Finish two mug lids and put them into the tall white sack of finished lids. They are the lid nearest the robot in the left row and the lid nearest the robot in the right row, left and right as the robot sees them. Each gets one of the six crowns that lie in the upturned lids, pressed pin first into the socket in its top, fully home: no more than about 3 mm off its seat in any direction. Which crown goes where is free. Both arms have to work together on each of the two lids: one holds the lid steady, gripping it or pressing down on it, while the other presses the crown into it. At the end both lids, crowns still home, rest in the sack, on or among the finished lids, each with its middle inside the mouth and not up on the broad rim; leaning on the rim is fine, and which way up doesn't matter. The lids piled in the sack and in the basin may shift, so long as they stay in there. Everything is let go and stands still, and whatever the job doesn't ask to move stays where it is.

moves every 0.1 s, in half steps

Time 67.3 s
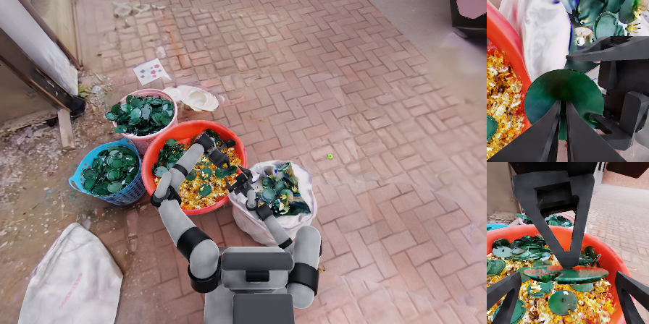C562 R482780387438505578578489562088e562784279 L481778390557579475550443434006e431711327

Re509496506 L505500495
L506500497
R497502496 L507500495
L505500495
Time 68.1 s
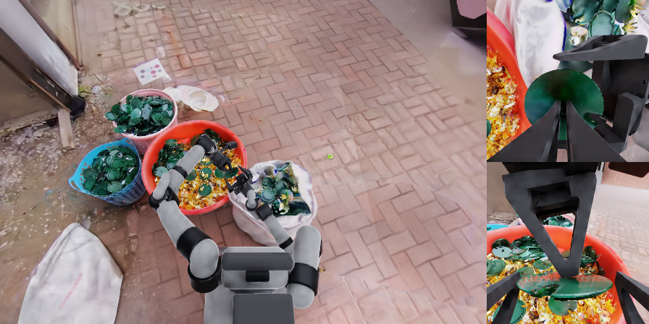C562 R482780387438505578577489562083e563784280 L483778387557579475550443434006e429711326

R500498500500498500478
R502500502500500498488
R502500502500500498491
R502498502500500500491
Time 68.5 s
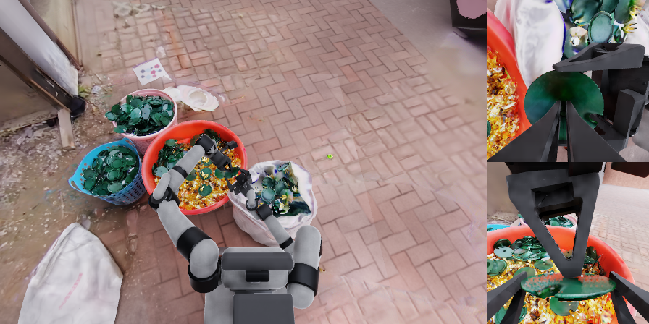C562 R482780387437505578577489563076e563784280 L483778387557578476550443434006e429711326

R502500502500500500491
hold
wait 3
L500500500500498500530
L500500500500498500530
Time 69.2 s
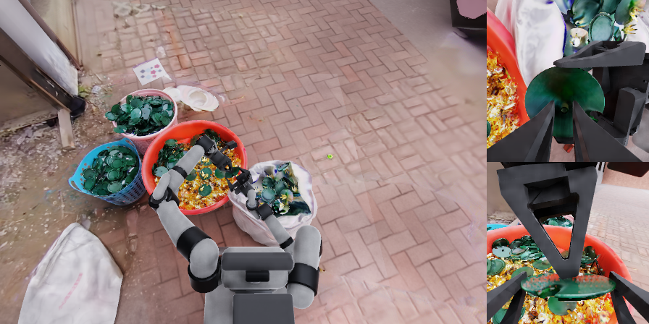C562 R483780388438505578577488562076e563784280 L483778387557578476550443435025e429712326

L500500500500500500518
R495500497
R495500497
R497500496
R498498498
L481488506502498502500
